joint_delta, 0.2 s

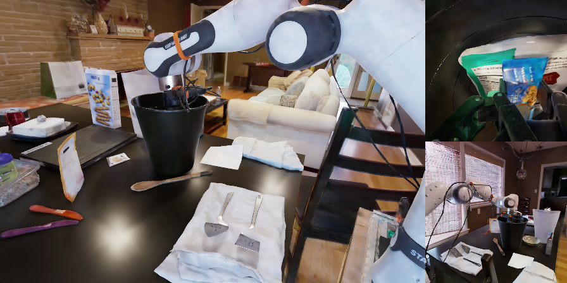R joints 1 51 -10 -61 5 103 4, 726 -72 146, -16 -2 -99, 19 98 -5, 39. Camera 157 500 479, 53 -74 -41, -80 -60 4

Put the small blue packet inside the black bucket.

R503508495515504509527461
